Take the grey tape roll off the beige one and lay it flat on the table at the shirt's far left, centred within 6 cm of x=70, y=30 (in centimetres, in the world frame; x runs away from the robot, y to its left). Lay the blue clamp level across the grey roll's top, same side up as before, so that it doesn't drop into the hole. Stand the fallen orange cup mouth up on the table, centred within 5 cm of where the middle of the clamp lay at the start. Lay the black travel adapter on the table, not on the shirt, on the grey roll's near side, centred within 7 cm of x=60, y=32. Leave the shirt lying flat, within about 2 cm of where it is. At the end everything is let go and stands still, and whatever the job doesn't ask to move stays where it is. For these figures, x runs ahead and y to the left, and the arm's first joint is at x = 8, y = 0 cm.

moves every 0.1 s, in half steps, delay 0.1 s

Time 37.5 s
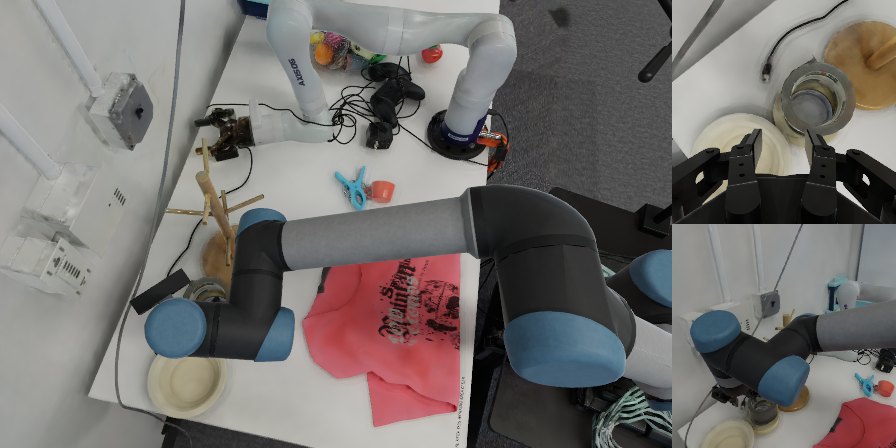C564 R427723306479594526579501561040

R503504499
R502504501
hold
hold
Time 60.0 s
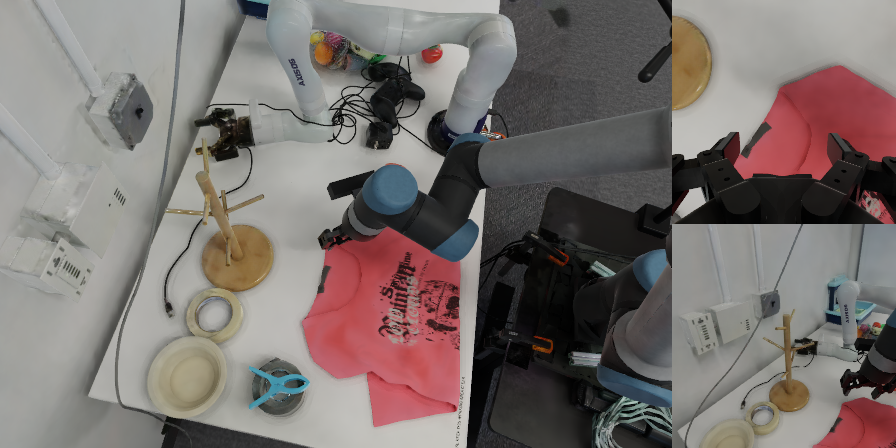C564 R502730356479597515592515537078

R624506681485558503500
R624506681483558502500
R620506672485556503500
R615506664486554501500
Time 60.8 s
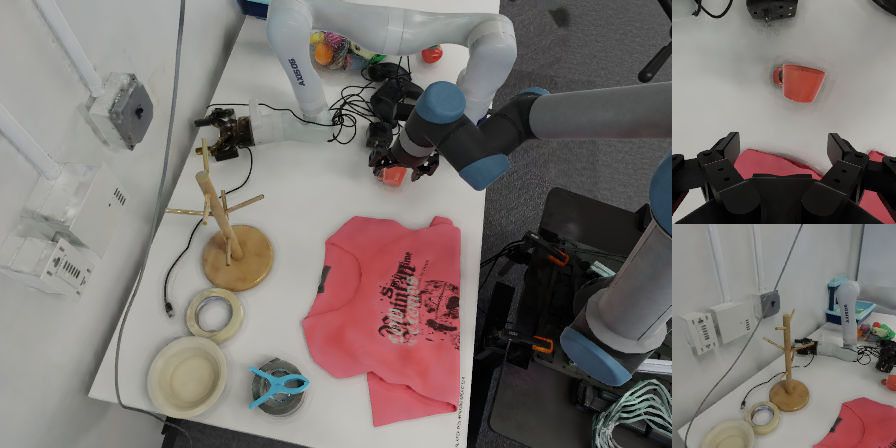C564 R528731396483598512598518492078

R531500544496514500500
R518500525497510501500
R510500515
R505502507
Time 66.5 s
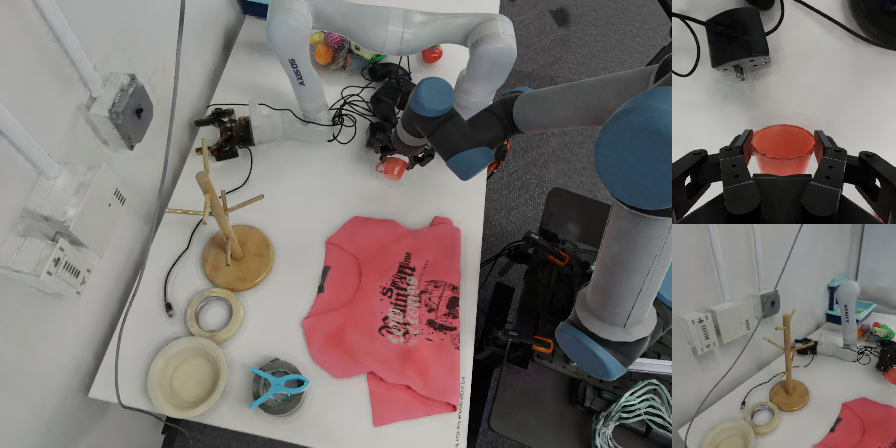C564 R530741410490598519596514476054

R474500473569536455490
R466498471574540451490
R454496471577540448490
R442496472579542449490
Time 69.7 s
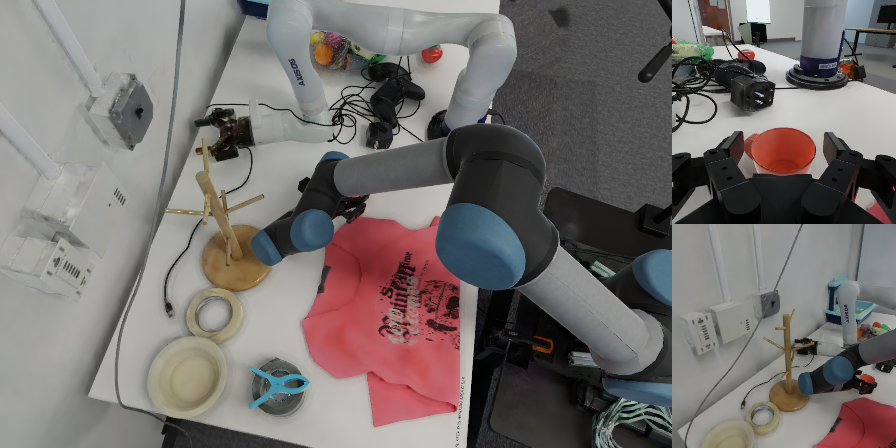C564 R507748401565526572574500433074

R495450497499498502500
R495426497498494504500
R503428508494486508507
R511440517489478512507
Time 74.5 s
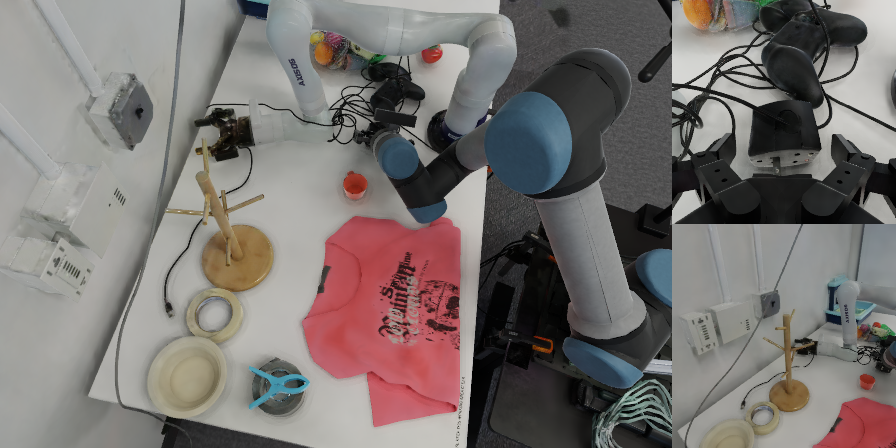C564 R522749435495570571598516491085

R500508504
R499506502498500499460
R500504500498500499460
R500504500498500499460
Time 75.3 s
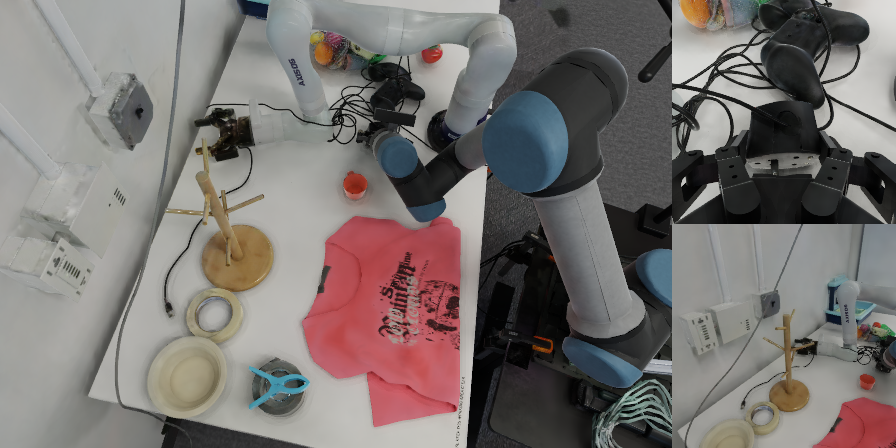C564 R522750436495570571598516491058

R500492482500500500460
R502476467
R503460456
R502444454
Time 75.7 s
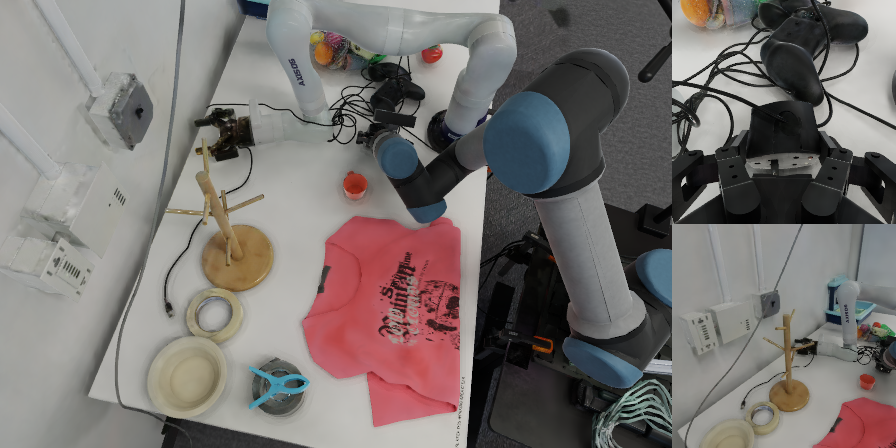C564 R522749435495571571598516491058

R504434454
R502440462
R502448470
R501462480
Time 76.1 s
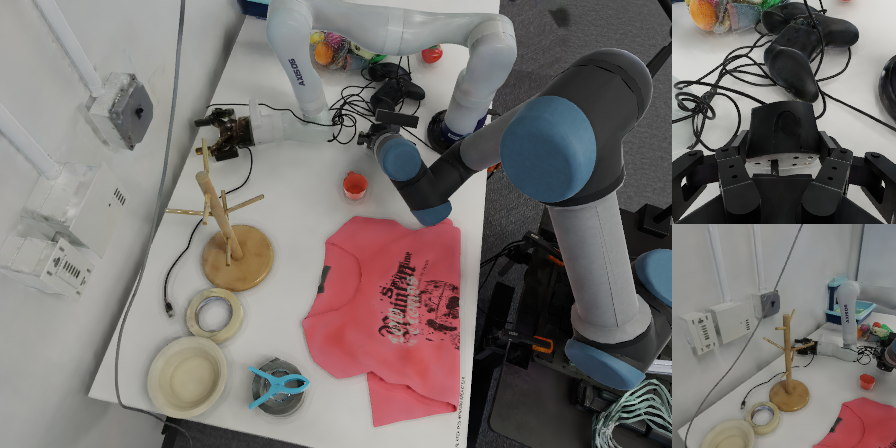C564 R522743429495571570598516491058

R500474487
R500482491
R501488494
R500492496
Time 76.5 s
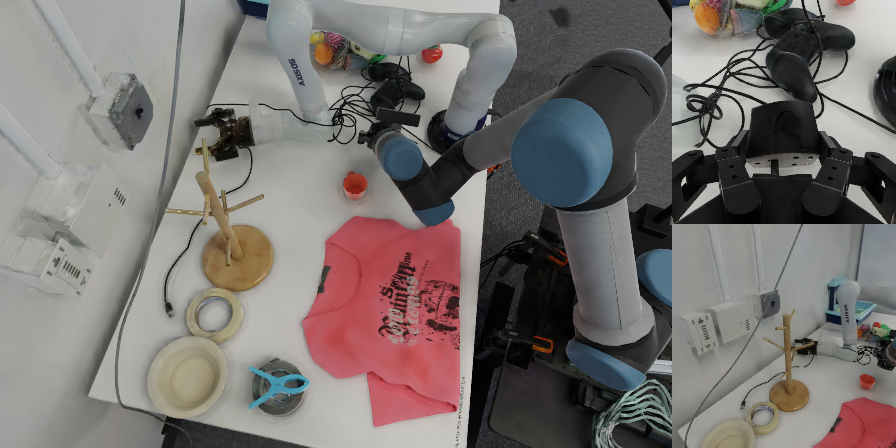C564 R522740428495571570598516491058

R502494496
R501496498
hold
hold
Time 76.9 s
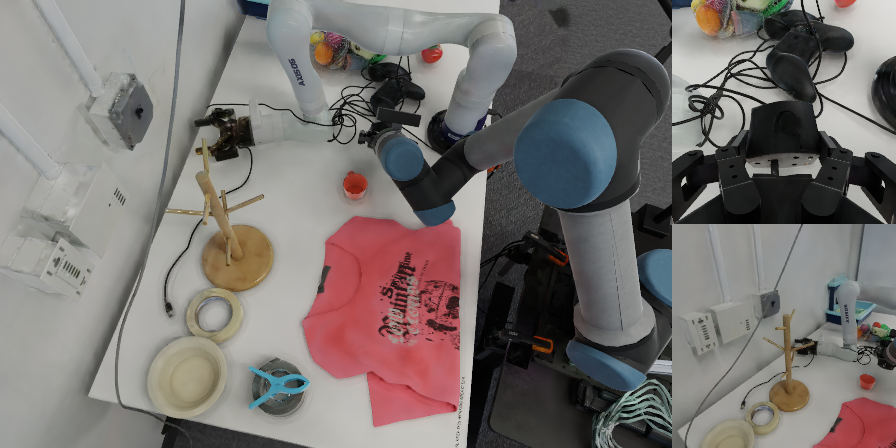C564 R523739428495571571598516491058

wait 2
R498494490500498500490
R497486480500494500490
R493466449501488498490
R487450421501482498490
R480440379502476496490
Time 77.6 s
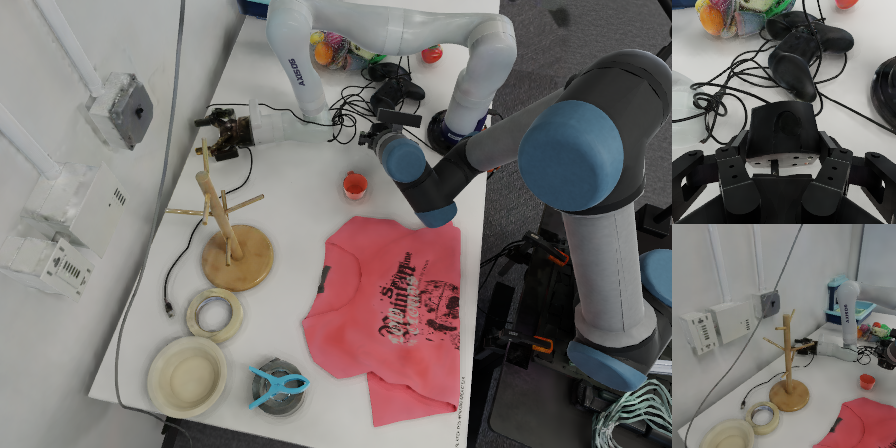C564 R522738425494570571598516493058

R475438346502472496490
R469450319500472496490
R465464301500474496490
R463478291500476496490
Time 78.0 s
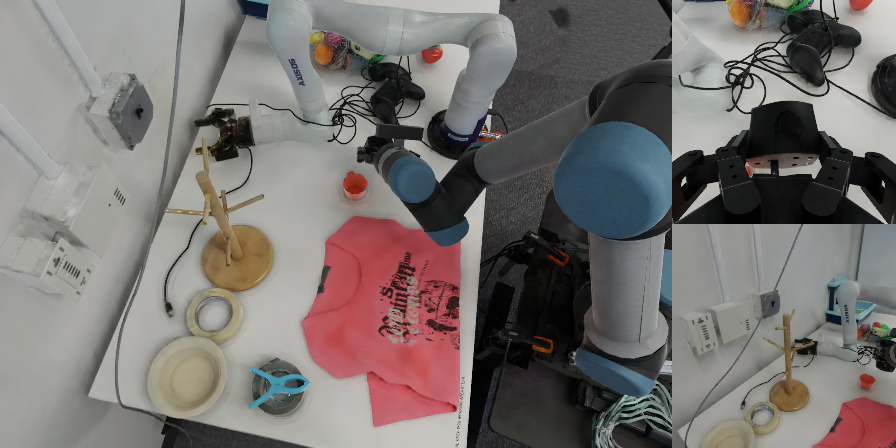C564 R519730408487570570599515503058

R462486285500476496490
R463492284500476496490
R464496282500476496490
R464500280500476496490
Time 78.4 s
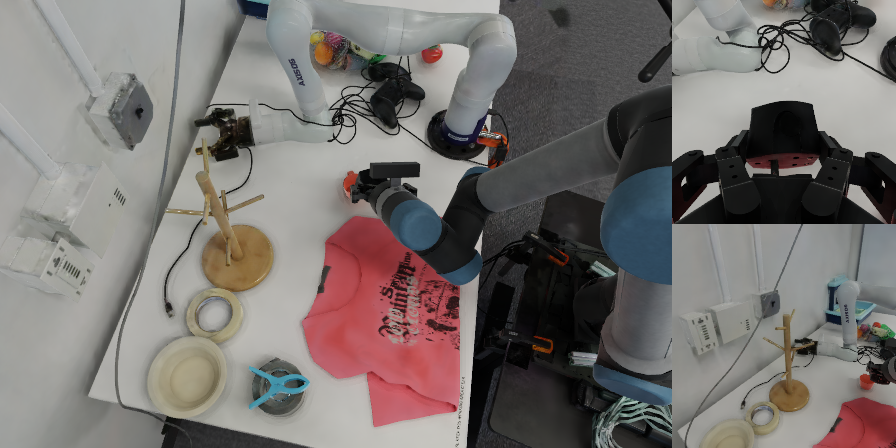C564 R514728383481570569598513513058

R466502281500476496490
R466506281502476496490
R468508282502474496490
R469512280502474496490
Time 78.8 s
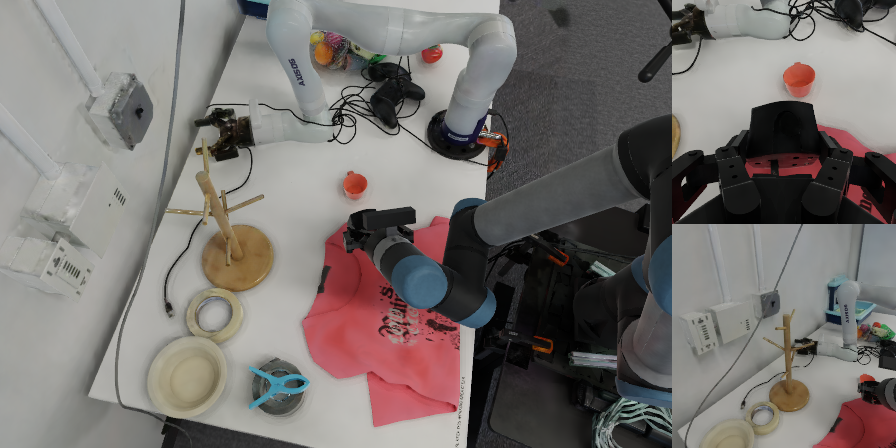C564 R510728357476570567597512523058

R469514280502472496490
R469520280501472494490
R471524281501472494490
R471528281501470494490
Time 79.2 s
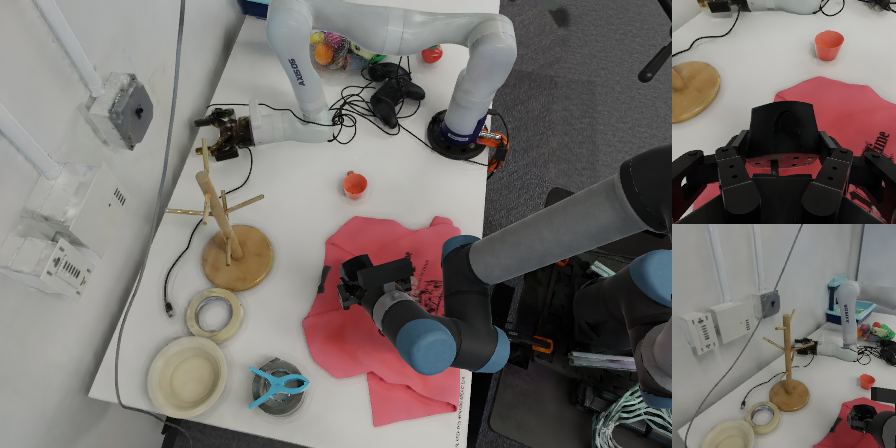C564 R506729331469570564594510534058

R473530280501470494490
R473532280501470494490
R473532280503470495490
R475536290502472496490
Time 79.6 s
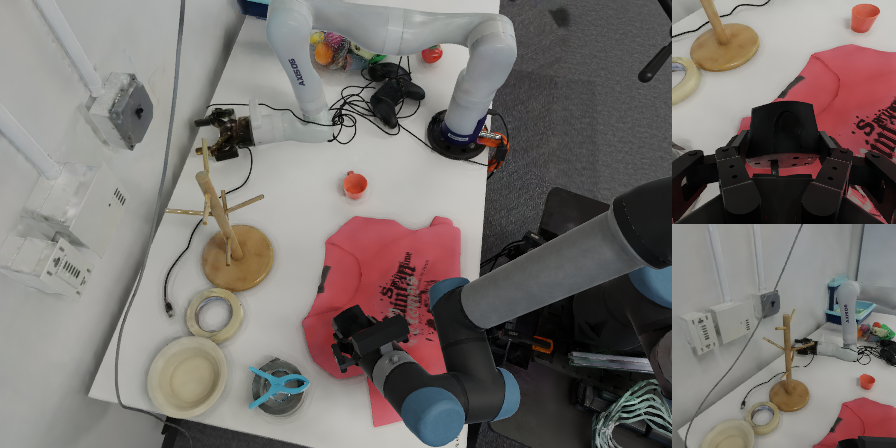C564 R503732305463571560589508545058

R474540301502474496490
R475558333502480496490
R475574363502486496490
R478580400501492498490
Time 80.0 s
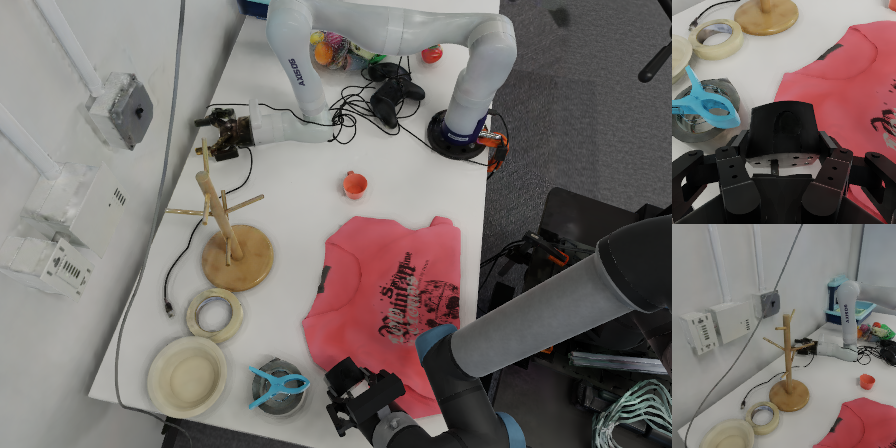C564 R499737281457571556583507555058

R481580429
R485570456
R490558472
R494540486
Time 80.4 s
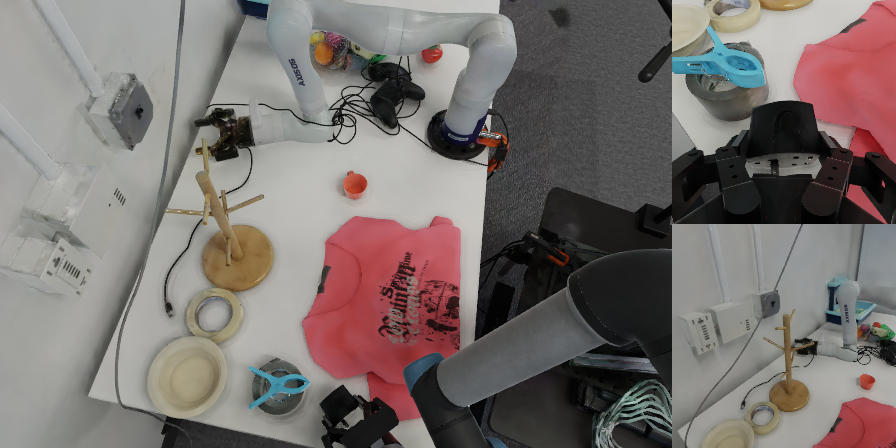C564 R497745271456571555582506557058

R497526492
R497516496
R498510499
R498508499
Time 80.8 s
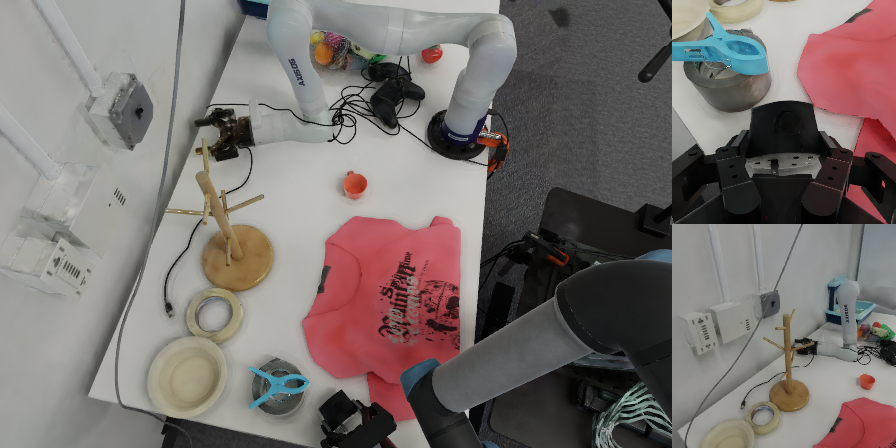C564 R497749270456571555582506557058

R498506499
hold
hold
hold
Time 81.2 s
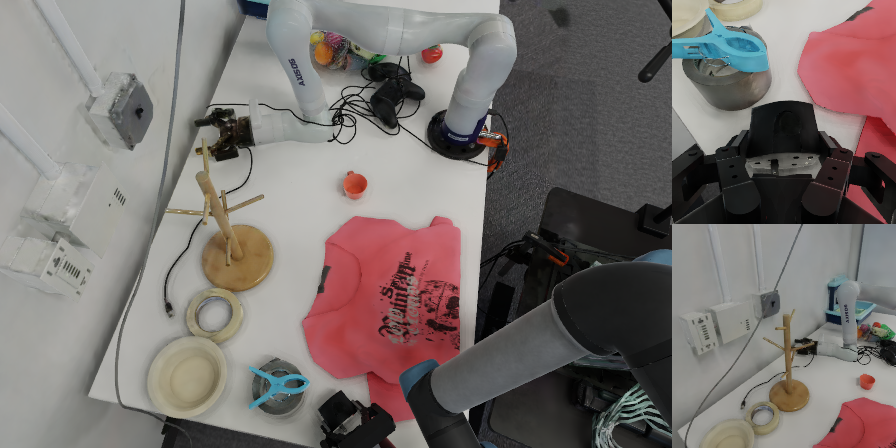C564 R496750270456571556582506557058

hold
R500498500500500500527
R502498501500500500527
R502498501500500500527
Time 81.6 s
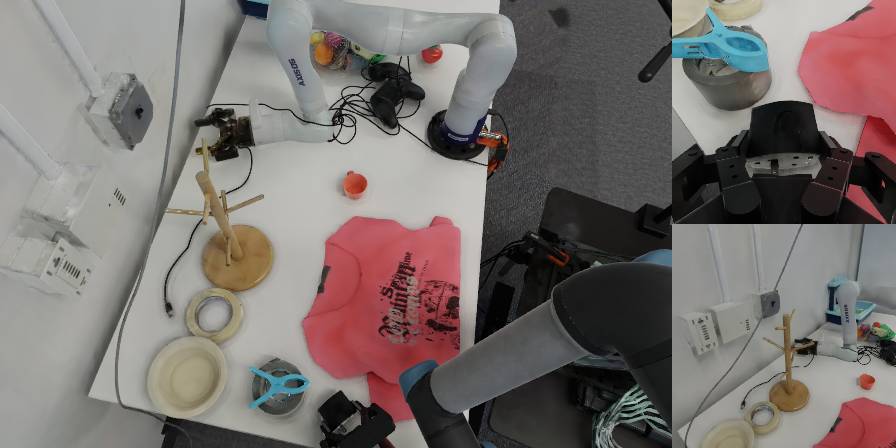C564 R496750270456571556582506557058

R502498501500500500527
R504486497500500500524
R506476494500500500509
R511444488
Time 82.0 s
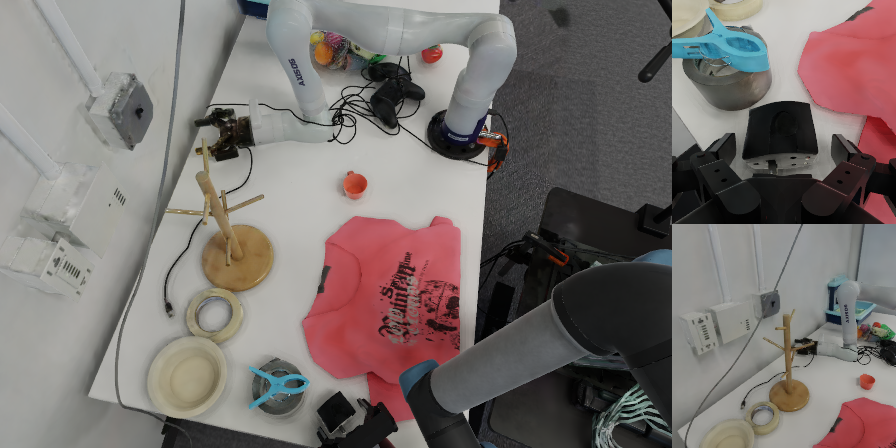C564 R497749270456571556582506557085

R517418482
R518402478
R519396476
R517412480
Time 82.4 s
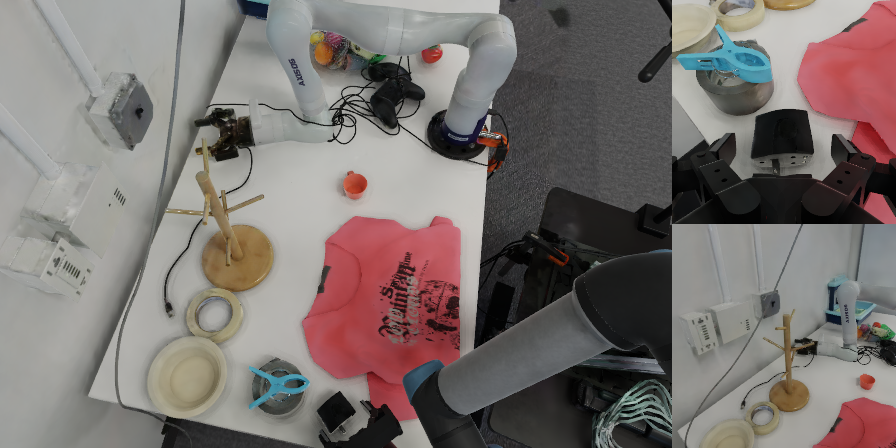C564 R498741268456571556582506557085

R514428482
R508452489
R504470493
R502482496
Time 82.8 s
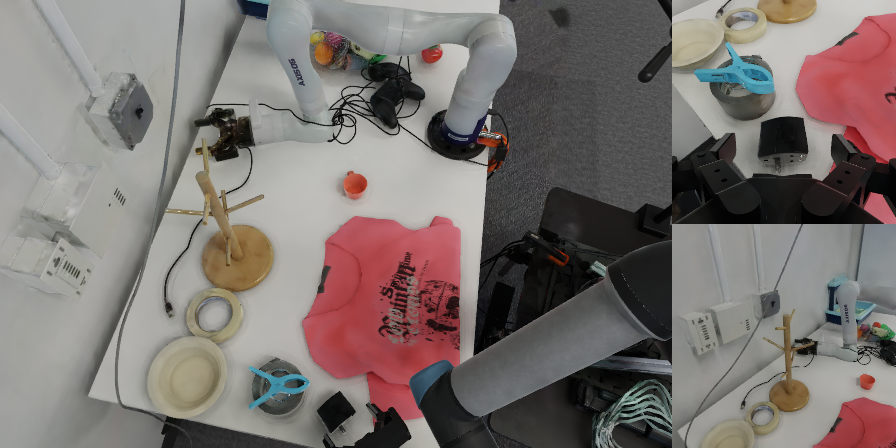C564 R500733266456571556582506557085

R501490498
R500492500
R498496499
hold
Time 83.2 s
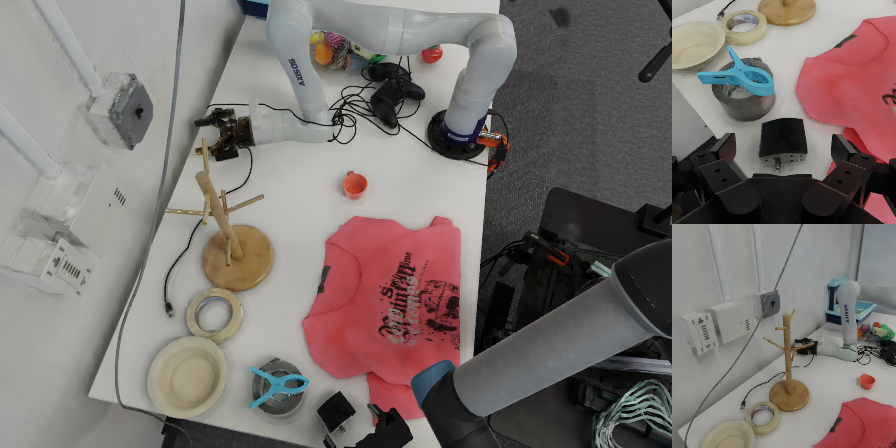C564 R500731265456571556582506557085

hold
hold
hold
hold
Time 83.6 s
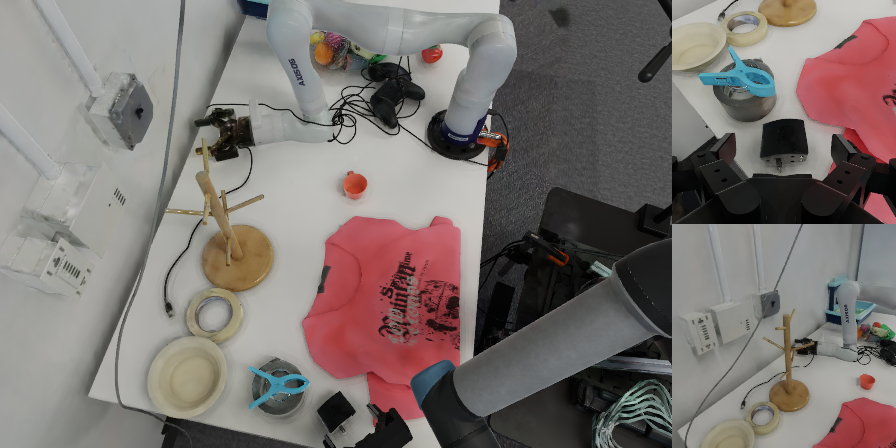C564 R500731265456571556582506557085

hold
hold
hold
hold
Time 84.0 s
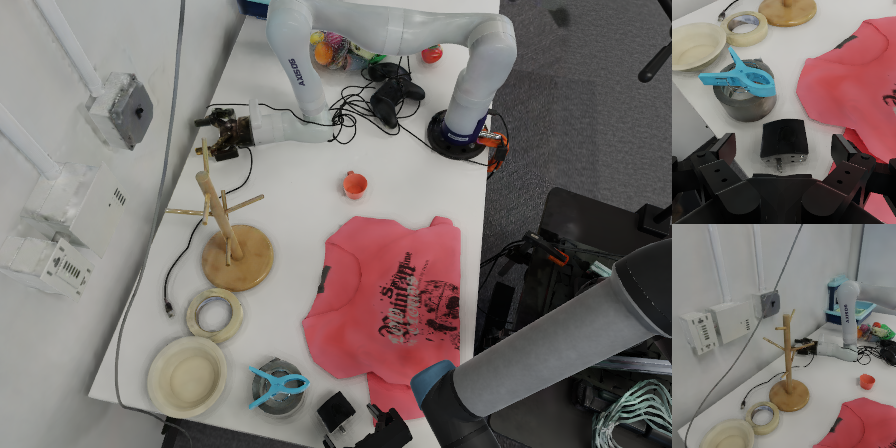C564 R500731265456571556582506557085

hold
hold
hold
hold
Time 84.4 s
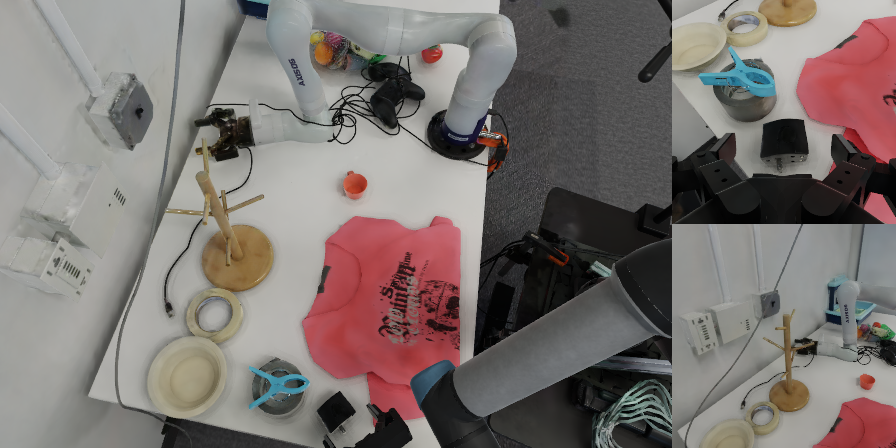C564 R500731265456571556582506557085

done
